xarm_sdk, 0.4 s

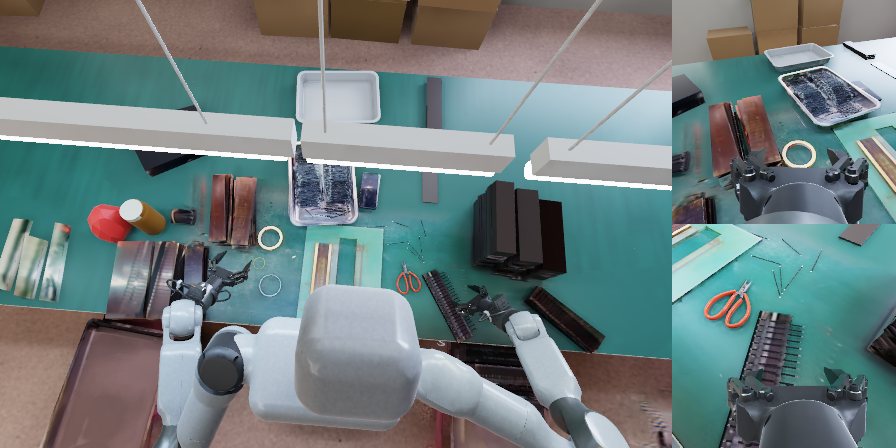R 264 -446 39, 41 35 -84, 64 -77 0, 88. L 294 326 208, 78 -23 -58, -28 -96 1, 89. Camera 32 -9 1386, 32 2 -95, 8 -100 1
right.set_servo_cartesian([264.1, -445.7, 39.2, -179.9, -32.8, 39.9])
right.set_gripper_position(832)
left.set_servo_cartesian([294.2, 325.6, 208.3, 179.3, -54.5, -15.9])
left.set_gripper_position(850)

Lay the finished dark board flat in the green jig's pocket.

right.set_servo_cartesian([241.9, -425.4, 36.6, -179.4, -25.2, 34.6])
right.set_gripper_position(762)
